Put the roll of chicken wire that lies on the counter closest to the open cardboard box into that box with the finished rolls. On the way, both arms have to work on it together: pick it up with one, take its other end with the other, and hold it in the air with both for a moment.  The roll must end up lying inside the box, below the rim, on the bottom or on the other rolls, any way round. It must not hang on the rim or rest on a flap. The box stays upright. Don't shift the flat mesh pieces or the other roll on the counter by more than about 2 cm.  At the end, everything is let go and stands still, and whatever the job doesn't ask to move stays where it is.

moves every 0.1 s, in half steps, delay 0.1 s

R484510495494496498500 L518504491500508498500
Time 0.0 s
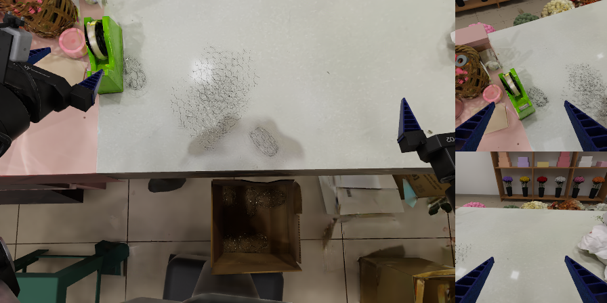C581 R591647298487527596599500513104e597657175 L434649315533558575592499460103e393651222

R468522489490492494500 L535508482502518498500
R451530486486488493492 L551512476504526496492
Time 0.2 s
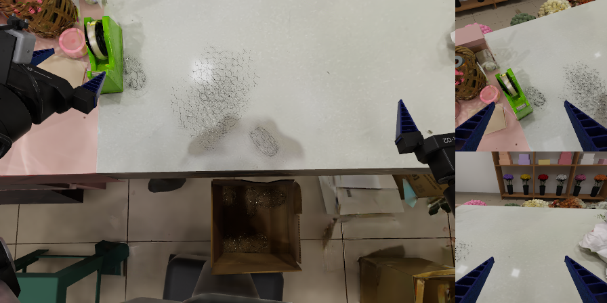C581 R589648298486529595599499515104e597657175 L437649314536558573590499456103e393651222

R443538482482486493492 L559514473502530496492
R459524488488488495495 L537510482500518496495
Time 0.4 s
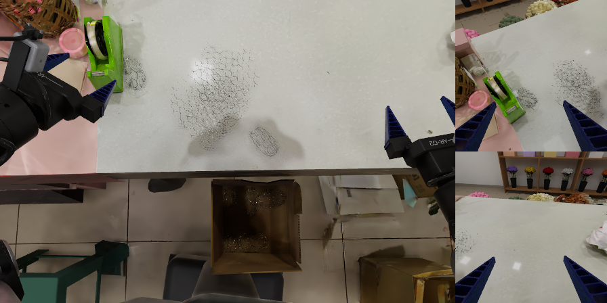C581 R584652296483536592598498519098e598656175 L443651311545556570585499447098e394653220

R459522488488488493494 L539512480502518496494
R447532484484486491494 L557514473504528496494
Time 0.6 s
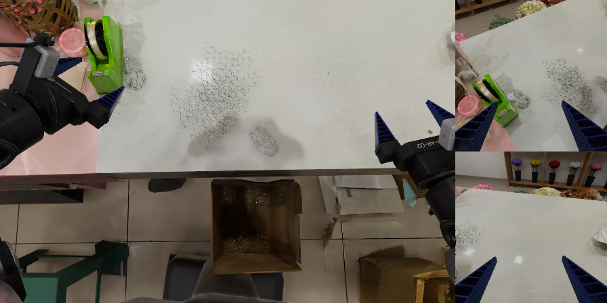C581 R580655295480540589597497524095e599655176 L447651309550556567581498441094e395654220

R458522490490490494500 L543512480500520496500
R459524488488490495494 L539512480500520496494
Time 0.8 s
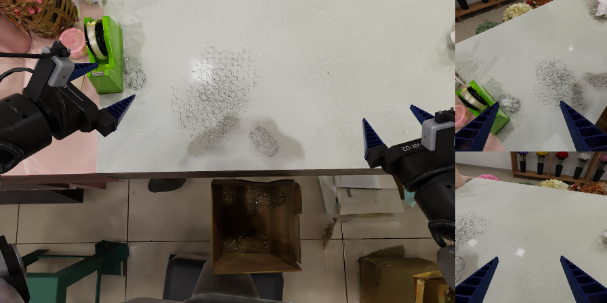C581 R575658293477546586596496528091e601654178 L452653306557554562575498434090e396655219

R447534482484486491494 L555514474502528496494
R460522490488488493500 L541512480502520496500
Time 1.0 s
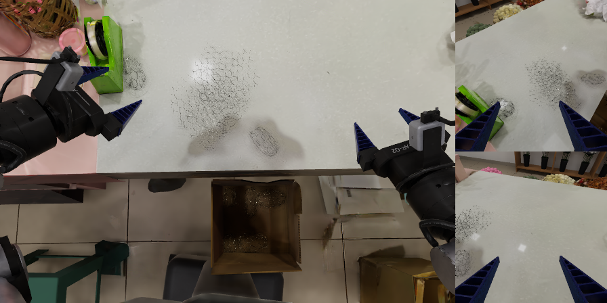C581 R570661292475551583595495532087e602653180 L457654304563553557569497427086e397656219

R459524488488490495494 L541510480502520496494
R447532484484488493494 L555514474502528496495
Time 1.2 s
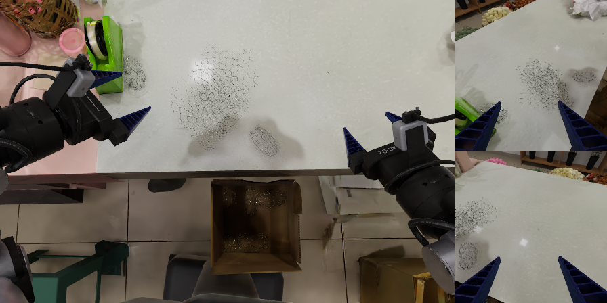C581 R566664290473555579593494536084e603653183 L462655302567552553563497422083e398657219

R457524488488488495500 L541510482500520496500
R460522490490488494494 L541510482500520496494
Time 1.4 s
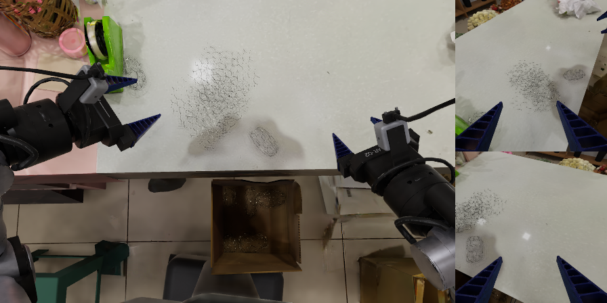C581 R561667289471560575592494540080e604652186 L467656299573551546555497417080e399658220

R449534482484486493495 L557512473502528496494
R459524488488490495500 L543510480502520496500
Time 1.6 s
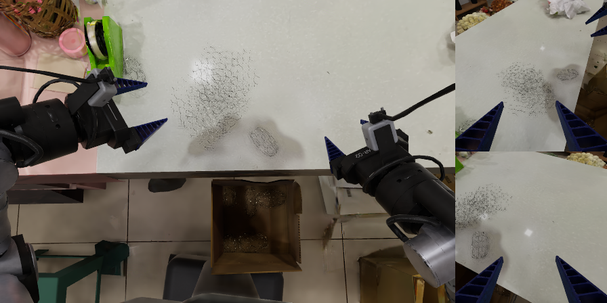C581 R557670287469564570590495544076e604652189 L471657297577550540548497412076e400658221

R460522490488490493500 L541510480502520496500
R449532484484486491500 L555514474502528496500
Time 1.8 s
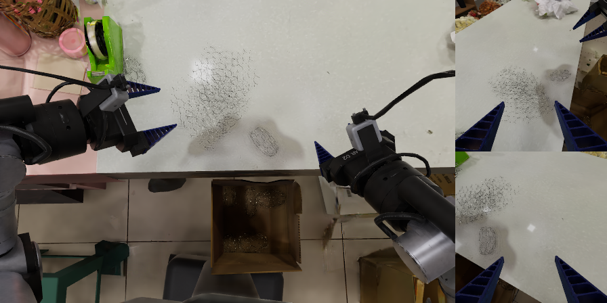C581 R553673286468568566588495547075e604652193 L476658295580548535541497409075e402659222

R461524488488488495500 L541510480500520496500
R461526488488490495500 L541510480500520496500
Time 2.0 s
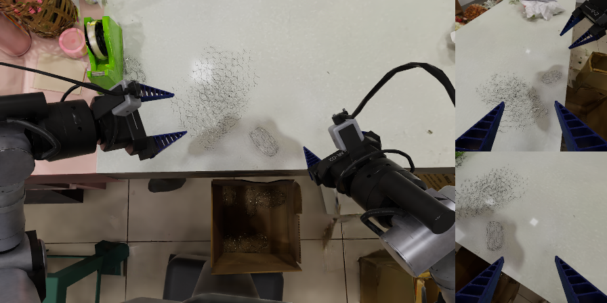C581 R548676284467573561585495552075e604651198 L481659292584547527532498405075e404660223

R447534484484488493500 L555514472502528496500
R457522488488488495500 L543512478500522498500
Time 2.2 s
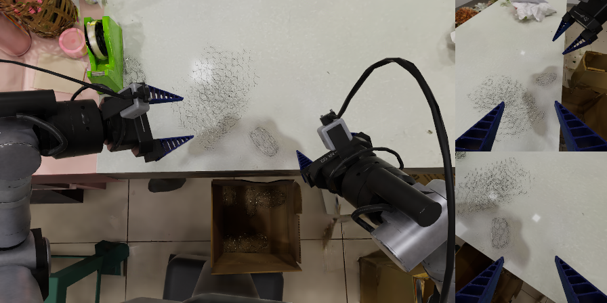C581 R544679282467576556583496555075e603652202 L486661290587546521524498403075e405660225

R466518492490490494500 L535510482500518498500
R466522490490492494500 L537508480502520498500
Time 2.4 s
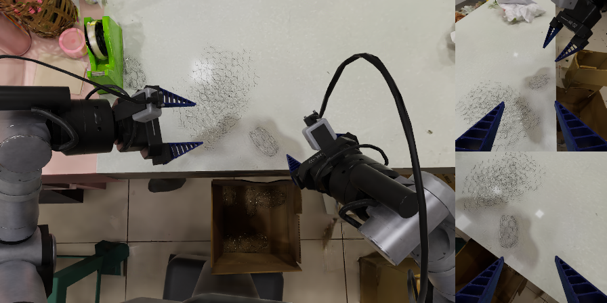C581 R540681281466579551581497558075e601652207 L490662288588545514517498401075e407661227

R466522490490492496500e498486534 L537508480500518498500
R474518491492492496500e503480532 L529506487500514498500
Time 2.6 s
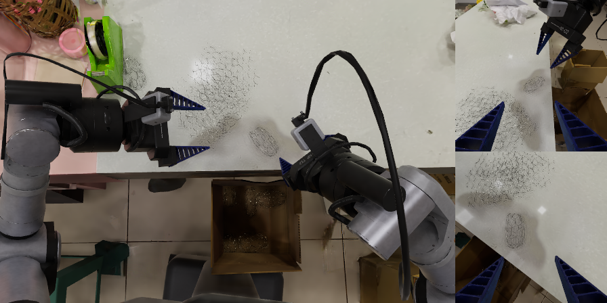C581 R536684280466582547579498561075e599652210 L494662286589544508510499400075e409661229

R480514495494494496500 L524506489500512498500
R482510495494496498500 L518506489500510498500
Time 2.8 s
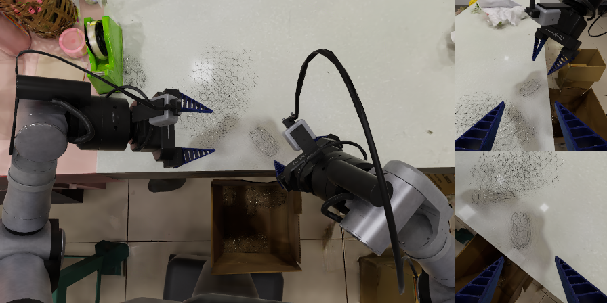C581 R533685279466583544578498563075e600650213 L496663284590544504505499400075e411661230

R486508495494496498500 L516504491500508498500
R488508497e507482518 L514504493500506498500
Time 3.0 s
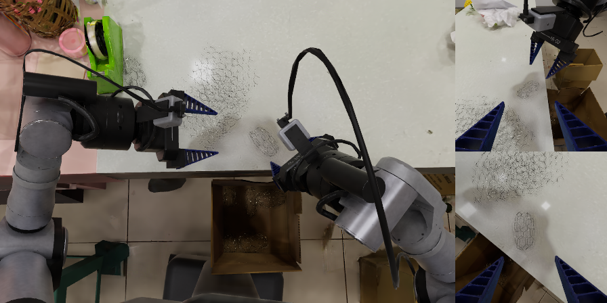C581 R532686279466585541577499564075e599650215 L498664284590543501502499400075e412661231

R490508496498496498500e511478516 L512504493500506500500
R492506496498496496500 L510504494500506500500
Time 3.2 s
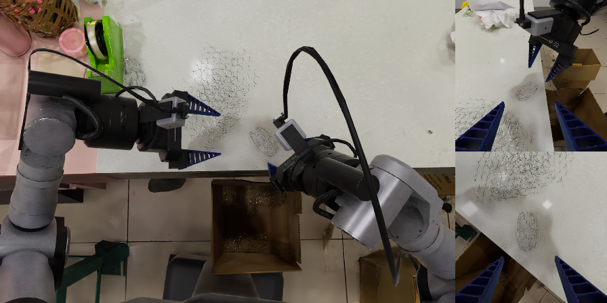C581 R531687278466585540576500565075e599648217 L499664283590543499500499400075e412661232

R490506498496498498500 L512502493
R490506498 L512502493500506498500
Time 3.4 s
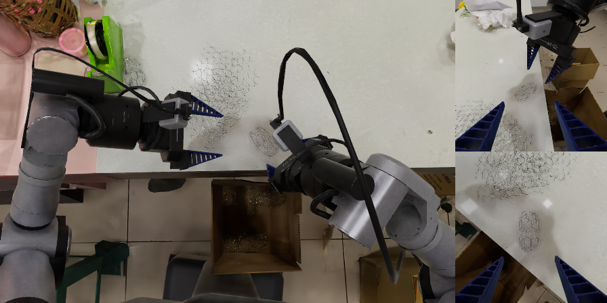C581 R530688278467586539576500565075e599648218 L500664282590543498498500400075e413661232

R494504498e506486510 L508500496
Re508484508
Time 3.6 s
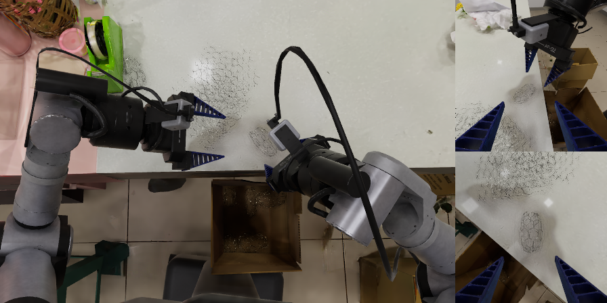C581 R529688278467586538576500566075e599647219 L501664282591542496496500400075e414662233

hold
hold
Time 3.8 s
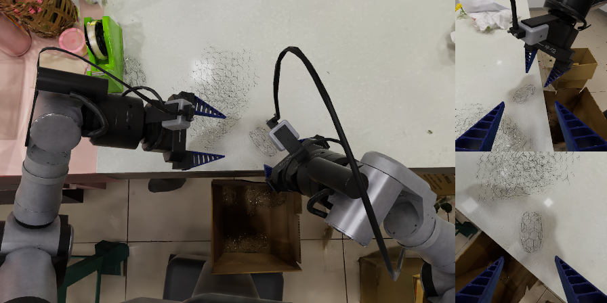C581 R529688278467586538575500566075e600646219 L501664282591542496496500400075e414661233

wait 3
R494516510500500500494
R491532516498500498494
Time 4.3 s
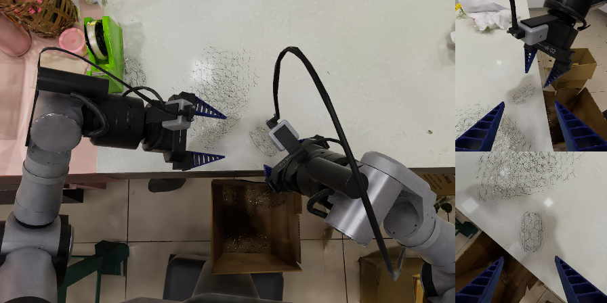C581 R529689278467586538575500566074e599646219 L502664282591542496496500400075e414662233

R489534517498502498491
R491526514500502500493
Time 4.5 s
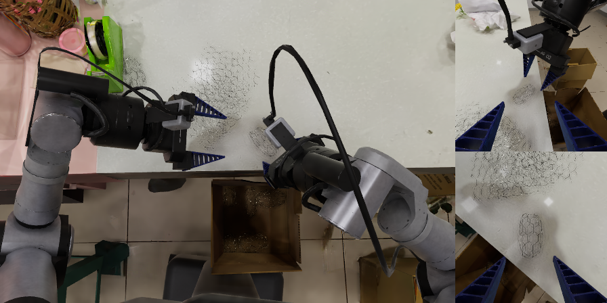C581 R528692280468587538576500565069e598647220 L502664282591542496496500400075e414662233

R492516508
R494514504500500500492
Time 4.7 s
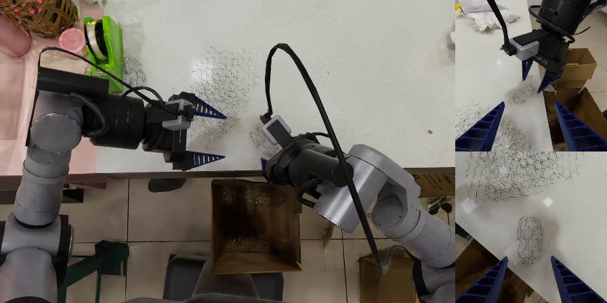C581 R527694281468587538576500565064e597648220 L502664282591542496496500400075e414662233

R494516504500500500494
R494516504
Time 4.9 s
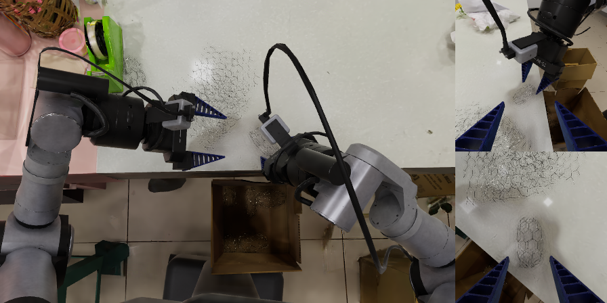C581 R526696282468587538576500565059e596649221 L502664282591542496496500400075e414662233

R496514504
R496514504
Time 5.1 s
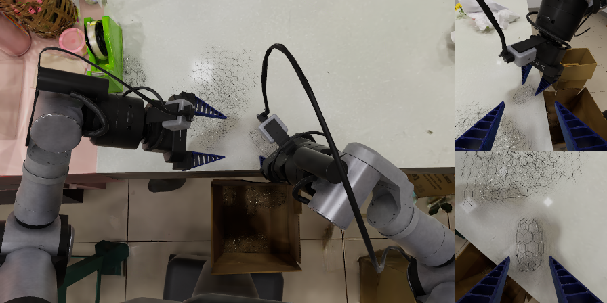C581 R526697283468587538576500565058e596649221 L502664282591542496496500400075e414662233

R496514504
R496510502500500500494
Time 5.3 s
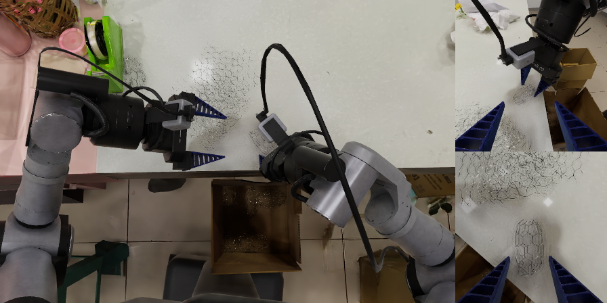C581 R525698283468587538576500565058e595650221 L502664282591542496496500400075e414662233

R498506500500500500494
R498504500500500500488
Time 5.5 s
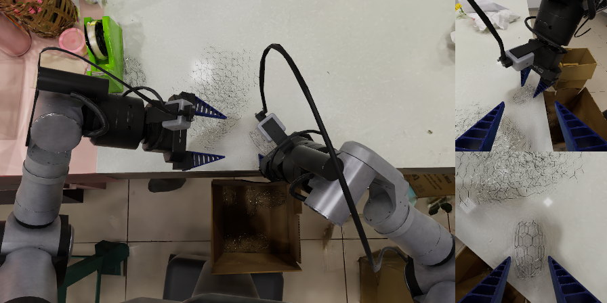C581 R525699284468587538576500565054e595650221 L502664282591542496496500400075e414662233

R498502500500500500488
R500502498500500500488
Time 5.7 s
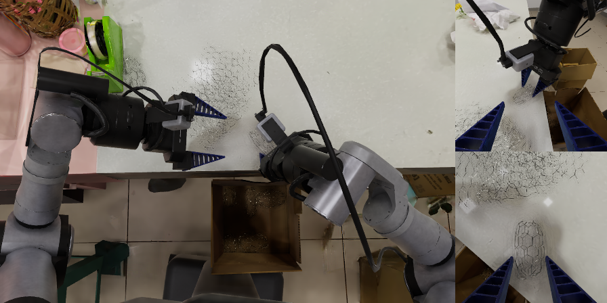C581 R525699284468587538576500565046e595650221 L502664282591542496496500400075e414662233

R500502498500500500488
R500502500500500500488
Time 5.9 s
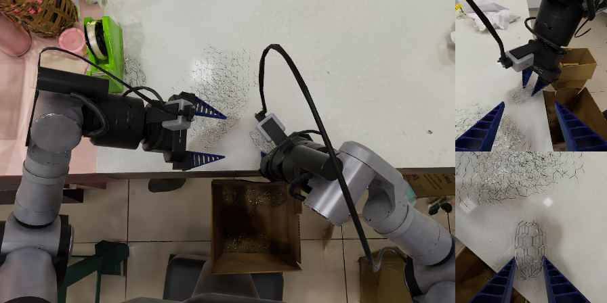C581 R525699284468587538576500565037e595650221 L502664282591542496496500400075e414662233

R500500500500500500488
R500500498500500500490
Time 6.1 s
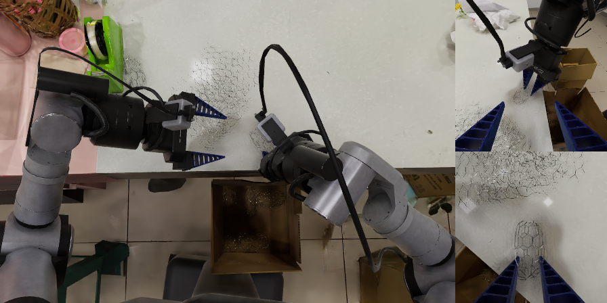C581 R525699284468587538576500565030e595650221 L502664282591542496496500400075e414662233

R500500500498500500491
R500500500498500500494
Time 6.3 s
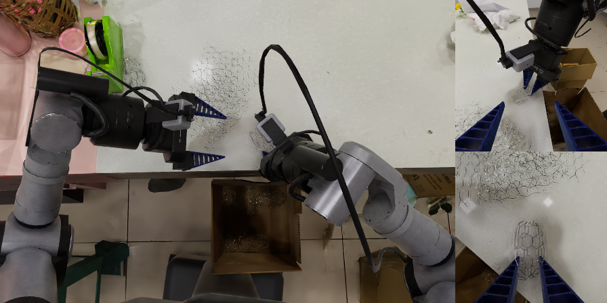C581 R525699283468587538576500565030e595650221 L502664282591542496496500400075e414662233

R500500500500500500494
R500500500500500500504
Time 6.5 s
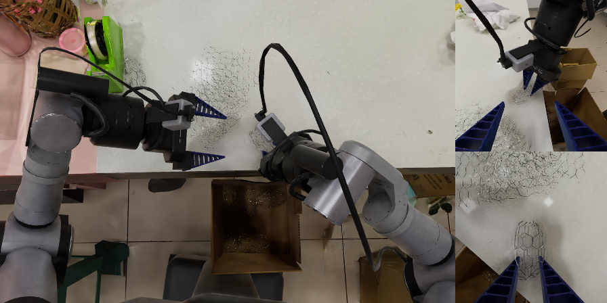C581 R525699284468587538576500565030e595650221 L502664282591542496496500400075e414662233

hold
R500480498500492502500
R500460498502486504500
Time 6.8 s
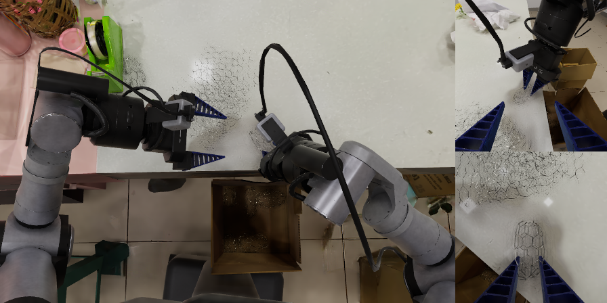C581 R525699283467587537575501566030e595650221 L502664282591542496496500400075e414662233

R502456506506478506500
R498464502506468510500
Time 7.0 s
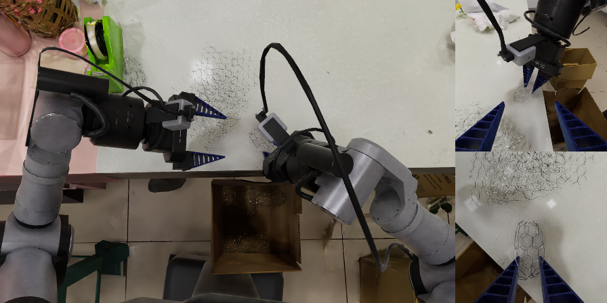C581 R524695283463586535570501571030e597648221 L502664282591542496496500400075e414662233

R502466504506468510500
R504468504504468510500
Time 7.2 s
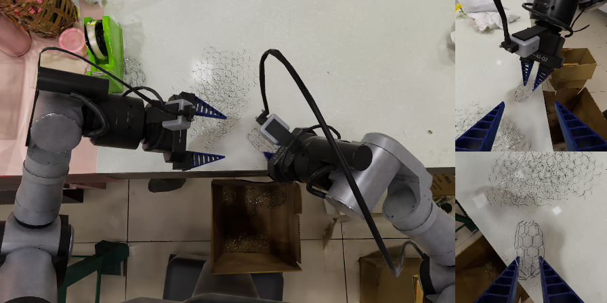C581 R524691282455584531560502580030e600645220 L502664282591542496496500400075e414662233

R502468502504468510500
R502466506506468510500
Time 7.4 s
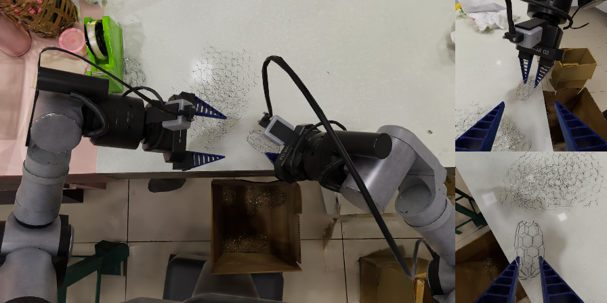C581 R524688282448582526549503587030e602643220 L502664282591542496496500400075e414662233

R502466504506468510500
R504466504506468510500
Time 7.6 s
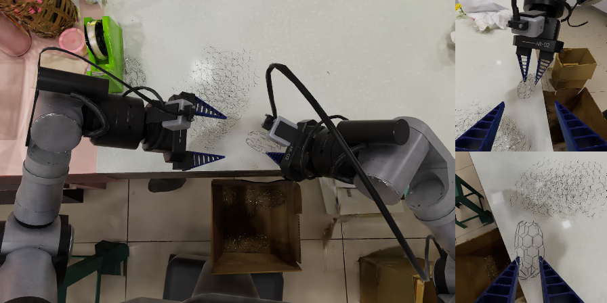C581 R524685281442579520537503593030e603641220 L502664282591542496496500400075e414662233

R502466502504468510500
R502466502504468510500
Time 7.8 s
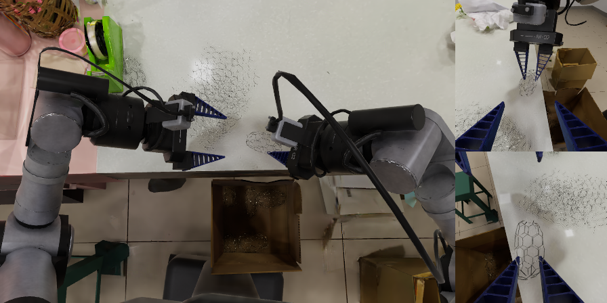C581 R524681281437576514524502597030e603640221 L502664282591542496496500400075e414662233

R502470502504472510500
R502476502504476508500
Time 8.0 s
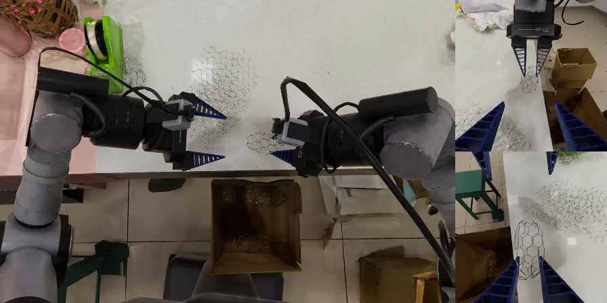C581 R524678280433574507512501599030e603639223 L502664282591542496496500400075e414662233

R500486502502488504500
R500494504
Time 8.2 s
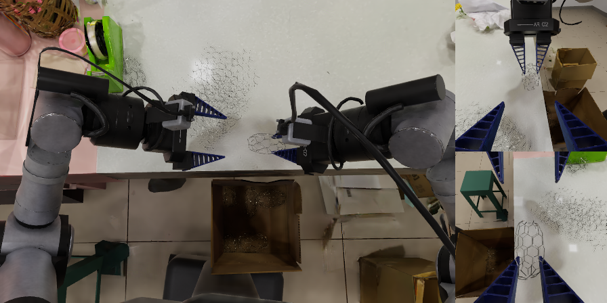C581 R524676280431572503504500600030e602638224 L502664282591542496496500400075e414662233

hold
hold
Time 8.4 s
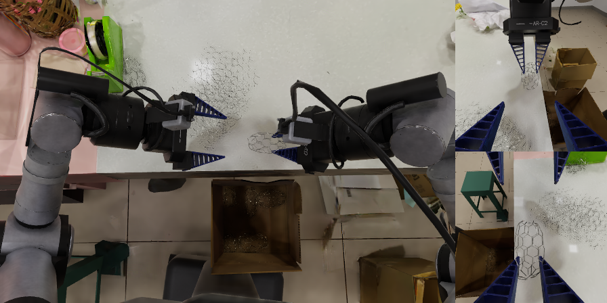C581 R524676280431572503504500600030e602638224 L502664282591542496496500400075e414662233

L522512499500500500494
L544524498500500500494
L534516497
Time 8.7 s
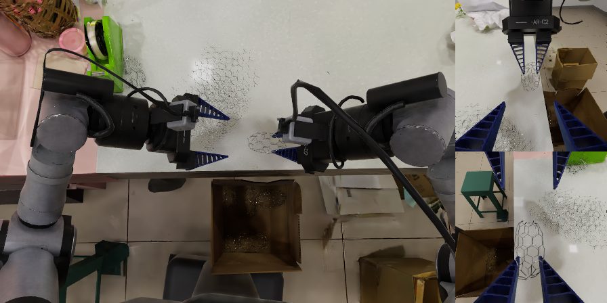C581 R524676280431572503504500600030e602638224 L505666282591542496496500400071e415662233

L528512499500500500491
L530514501500498500494
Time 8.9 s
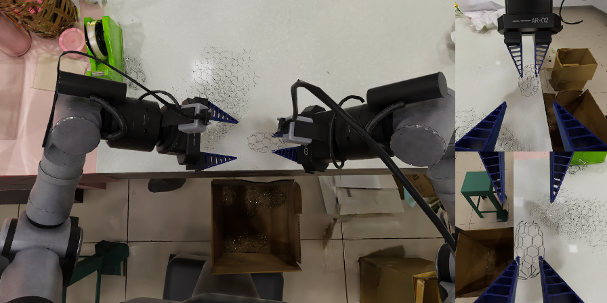C581 R524676280431572503504500600030e602638224 L508668281591542496495500400067e418663233

L532514499500498500495
L524512499
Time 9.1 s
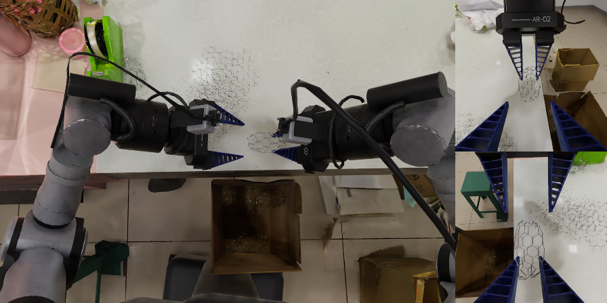C581 R524676280431572503504500600030e602638224 L511669281591542496496500400062e419664233

L516506499
L514506501500500500495
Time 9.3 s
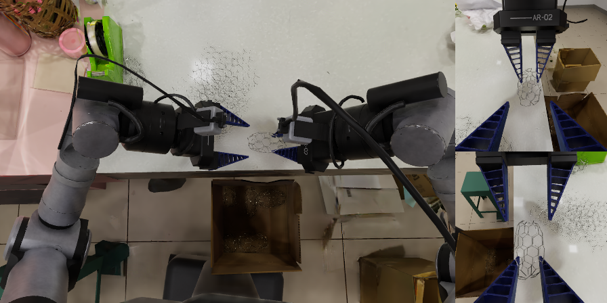C581 R524676281431572503504500600030e602638224 L513670281591542496496500400061e421665233

L512506501500500500495
L512504499
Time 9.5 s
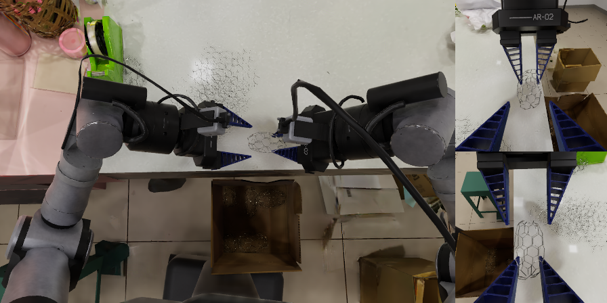C581 R524676281431572503504500600030e602638224 L515671281591542496496500400058e421665233

L510504502
L510504502
